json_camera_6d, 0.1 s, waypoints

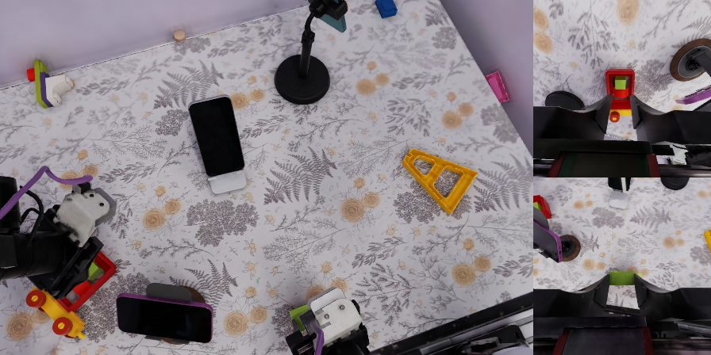R 65 204 632, -39 -55 74, 89 -44 14, 50. L -305 140 685, 23 10 97, 76 61 -24, 36. Camera 772, 0 -34 -94
{"right": {"position": [0.065, 0.204, 0.632], "rotation": [-0.249, -0.707, -0.662, 0.885, -0.443, 0.141], "gripper": 0.050}, "left": {"position": [-0.305, 0.140, 0.685], "rotation": [0.609, -0.790, -0.069, 0.758, 0.606, -0.243], "gripper": 0.036}}

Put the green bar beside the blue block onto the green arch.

{"right": {"position": [0.080, 0.196, 0.641], "rotation": [-0.169, -0.697, -0.697, 0.934, -0.339, 0.112], "gripper": 0.036}, "left": {"position": [-0.305, 0.139, 0.684], "rotation": [0.609, -0.791, -0.060, 0.759, 0.603, -0.246], "gripper": 0.036}}
